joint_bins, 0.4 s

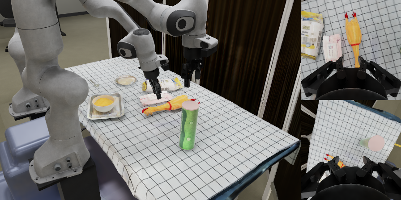R joints 23 -3 -33 -129 -6 128 18, 514 -360 246, 3 -6 -100, -94 -34 0, 85. L joints -19 25 -20 -120 32 153 -92, 490 -144 97, 23 -6 -97, -29 -96 -1, 50. Camera -143 -1017 700, 48 71 -51, 83 -56 0

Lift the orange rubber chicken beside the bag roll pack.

124 146 122 151 170 102 95 255 117 138 135 141 131 126 109 150
